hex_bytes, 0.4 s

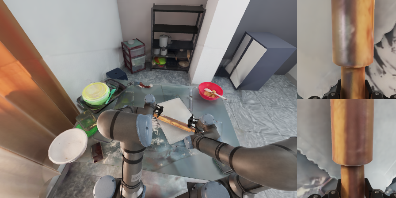R 403 950 497, 11 96 24, 42 -27 87, 37. L 43 950 672, 12 96 24, -42 27 -87, 37. Camera 992, 0 74 67, 100 0 0

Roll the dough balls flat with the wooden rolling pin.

80181E80990E7FB800FFF8057E080E70280C7FAFFF
